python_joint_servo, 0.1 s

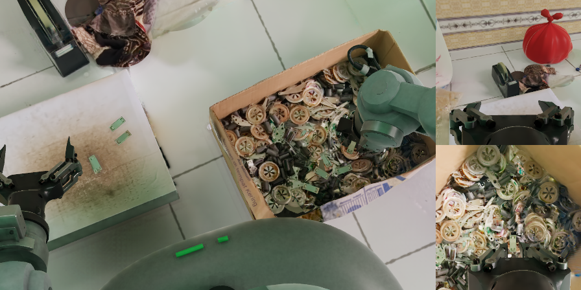R joints -32 37 -45 86 135 -10 51, 302 -300 42, 0 0 -100, -61 -80 0, 19. L joints 90 -78 -30 -114 -9 31 3, 411 209 238, 78 -13 -61, -15 -99 1, 97. Camera 130 3 1272, 19 -6 -98, -27 -96 0
right.servo_j([-0.557, 0.648, -0.793, 1.494, 2.362, -0.168, 0.897])
right.gripper.move(0.019)
left.servo_j([1.568, -1.359, -0.523, -1.997, -0.153, 0.544, 0.061])
left.gripper.move(0.097)

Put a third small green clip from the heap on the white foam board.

right.servo_j([-0.562, 0.644, -0.793, 1.500, 2.355, -0.160, 0.890])
right.gripper.move(0.002)
